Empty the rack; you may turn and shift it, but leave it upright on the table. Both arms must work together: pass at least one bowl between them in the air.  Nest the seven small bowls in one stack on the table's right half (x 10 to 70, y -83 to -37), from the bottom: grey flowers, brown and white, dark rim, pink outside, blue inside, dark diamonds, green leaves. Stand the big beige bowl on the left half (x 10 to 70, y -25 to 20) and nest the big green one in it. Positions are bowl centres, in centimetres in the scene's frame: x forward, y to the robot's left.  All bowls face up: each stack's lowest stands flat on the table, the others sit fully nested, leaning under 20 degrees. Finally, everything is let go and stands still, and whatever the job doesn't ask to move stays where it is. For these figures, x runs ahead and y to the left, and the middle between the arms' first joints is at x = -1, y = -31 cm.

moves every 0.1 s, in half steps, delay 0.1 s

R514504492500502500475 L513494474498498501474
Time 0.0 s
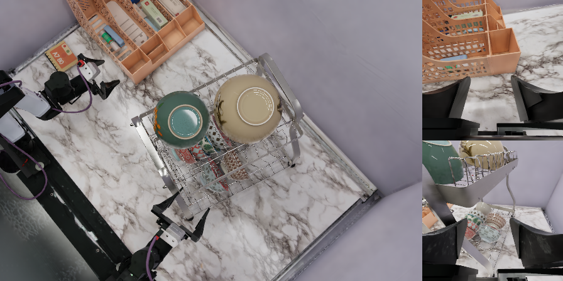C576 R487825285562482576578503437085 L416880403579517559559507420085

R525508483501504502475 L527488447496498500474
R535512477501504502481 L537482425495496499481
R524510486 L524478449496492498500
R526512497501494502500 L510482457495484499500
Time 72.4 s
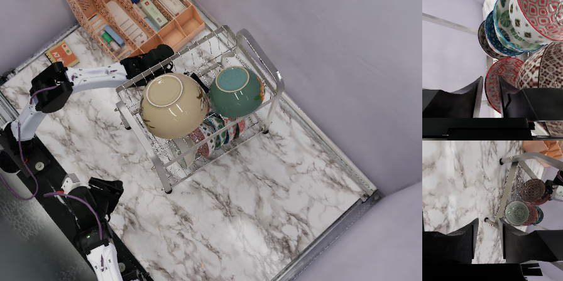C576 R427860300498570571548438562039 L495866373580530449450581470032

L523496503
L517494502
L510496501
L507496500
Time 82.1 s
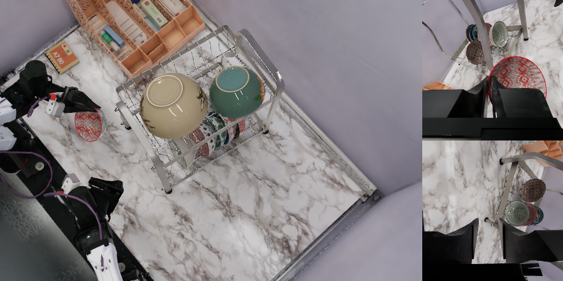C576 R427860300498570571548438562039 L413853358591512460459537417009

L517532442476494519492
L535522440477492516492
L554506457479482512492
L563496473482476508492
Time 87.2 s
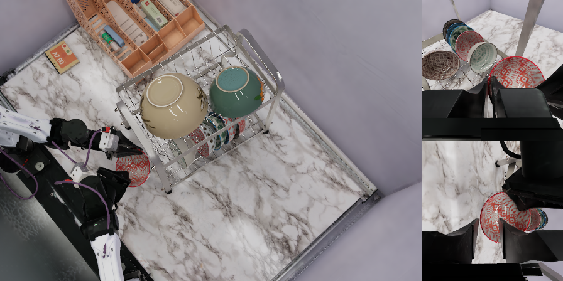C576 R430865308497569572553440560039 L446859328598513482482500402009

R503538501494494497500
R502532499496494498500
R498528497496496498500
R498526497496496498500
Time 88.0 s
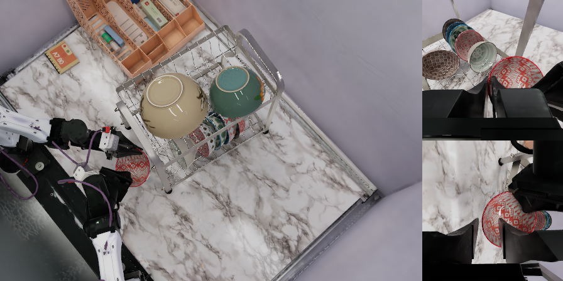C576 R431869308497570571552441561039 L446860328597513482482500402009

R497504502
hold
hold
hold
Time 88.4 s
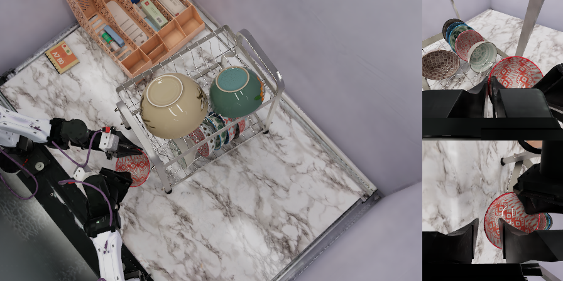C576 R430870308496571571551441562039 L446860328597513482482500402009

hold
hold
R501500497499500498462
R501500497499500498462
R502500499499500498475
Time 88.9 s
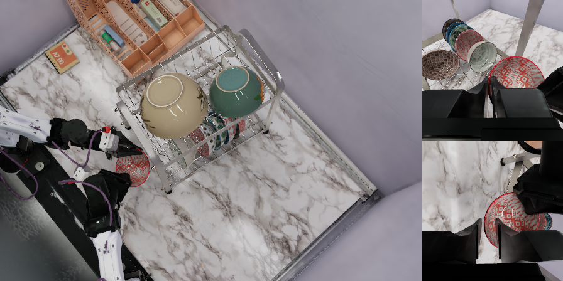C576 R430870308496571570550441563015 L446860328598513483482500402009

R504496502
R503496501
R503496501
R503496501
R503496501
L501500497500502500528
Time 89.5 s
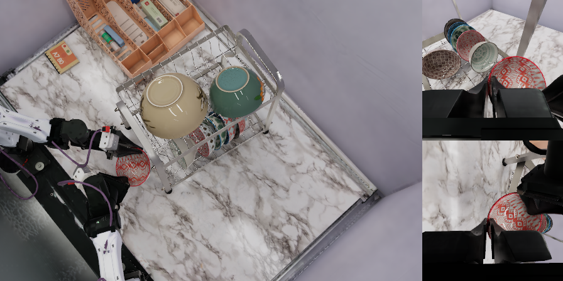C576 R430870308496571570550441564005 L446859328598513483483500401009

L501500497500502500528
R503496501 L501500497500502500524
R503492505 L500508500
R502490508 L482502506
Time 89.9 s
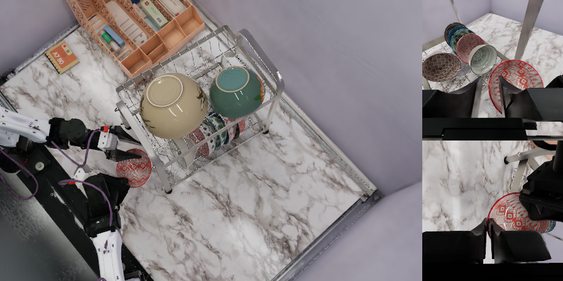C576 R430871307496572569551442564005 L446858328598510482482500402036

R502492508 L466490508501500506500
R500492507 L451484515495498507508
R500492507 L442492520490496510508
R494500478497502506497 L448518526479492519507
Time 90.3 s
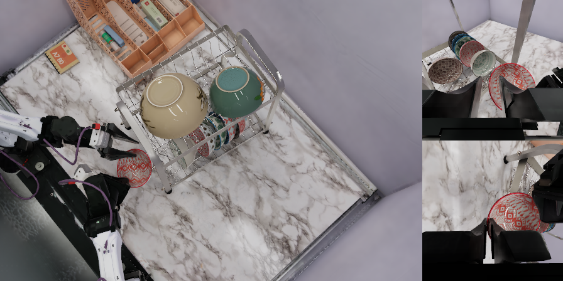C576 R430871307497572569551442563005 L442850328598505481481500402040

R487510450489506513497 L454540532468488525500
R485514439487506517497 L465550527468488528500
R487522415482508520497 L469548527465488527500
R491534401475512521497 L471542526463488524500
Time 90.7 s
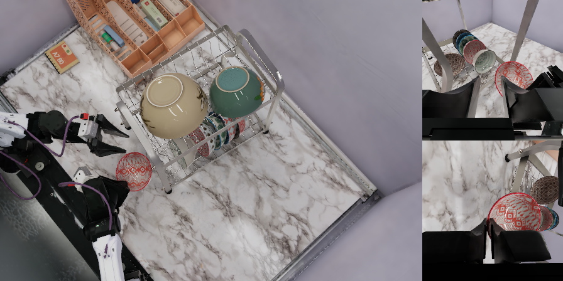C576 R430870304496573568555445562005 L436847331599504484484489402044

R493540393469512523497 L470538529460488523500
R504540387470516524497 L470536529459488521500
R517536386470518524497 L472534528459488521500
R528536384470522524497 L471536526459488521500
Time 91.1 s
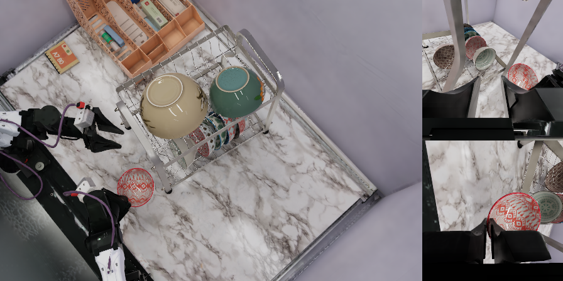C576 R430872292493577563564454562005 L432846335599504487489473404044

R545528395474526522497 L470536529456488521500
R557526407478528522497 L471534530455488522500
R560526416481526518497 L474534531456488521500
R563524438488524516497 L477532532455488522500
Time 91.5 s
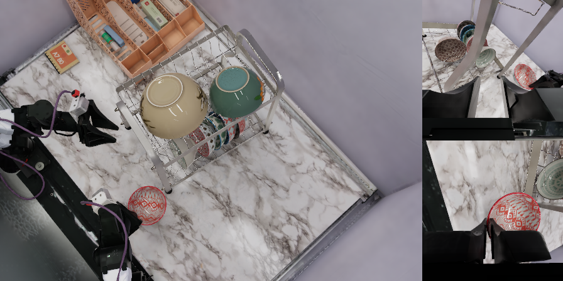C576 R439872280496579561577463552005 L429844339600504492494457410044

R563522457494518513497 L478530534455488522500
R559520475499512510497 L478530534456490521500
R561522485501508506497 L483526535456490521500
R558520496506504506497 L490520534457490518500
